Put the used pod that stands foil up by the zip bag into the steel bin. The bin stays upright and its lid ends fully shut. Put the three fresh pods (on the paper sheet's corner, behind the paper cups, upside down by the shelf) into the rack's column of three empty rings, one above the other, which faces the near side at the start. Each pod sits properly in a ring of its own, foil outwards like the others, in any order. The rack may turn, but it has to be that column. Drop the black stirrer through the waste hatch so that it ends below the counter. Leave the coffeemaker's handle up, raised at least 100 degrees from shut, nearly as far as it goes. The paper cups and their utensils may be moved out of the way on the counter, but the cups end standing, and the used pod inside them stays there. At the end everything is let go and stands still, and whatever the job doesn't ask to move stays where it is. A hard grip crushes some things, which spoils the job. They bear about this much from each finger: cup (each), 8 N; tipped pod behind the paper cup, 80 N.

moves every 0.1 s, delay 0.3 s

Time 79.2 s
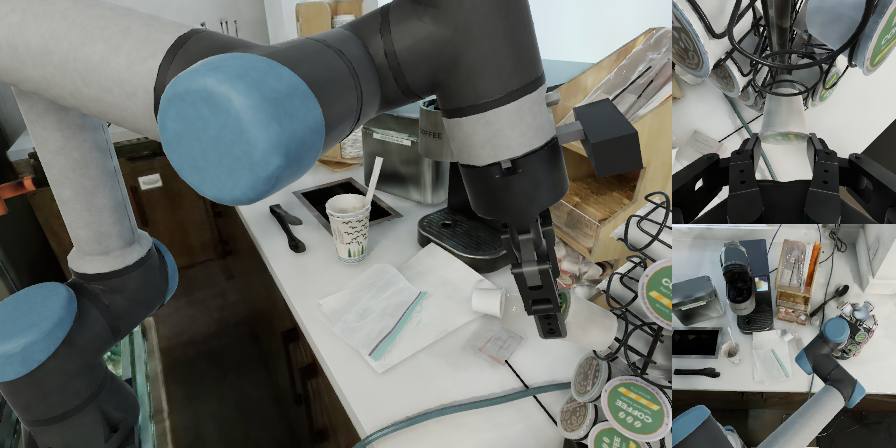C530 R544570324531594489469499405041

R512504496
R510503497
R508503498
R508502498
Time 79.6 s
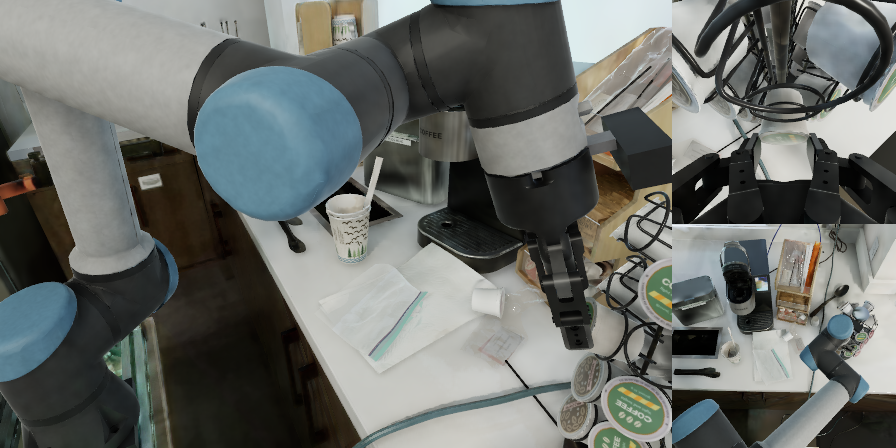C530 R548572322531594489469499405041

R506501499500500500517
R503501500500500500517
R501501501500500500517
R501501500500500500511
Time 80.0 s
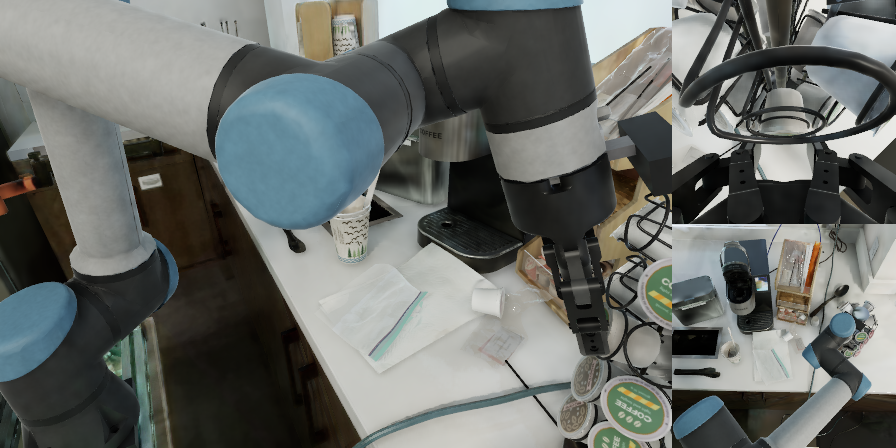C530 R551573321531594489469499405041

hold
hold
R496497502
R491493503
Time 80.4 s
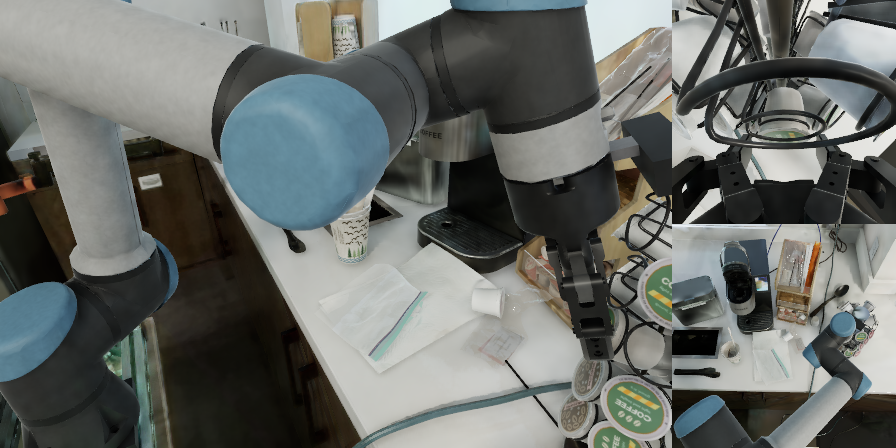C530 R551573321531594489469499405058

R487490505
R487490505
R487490504
R486490504
R487492503
R492495502
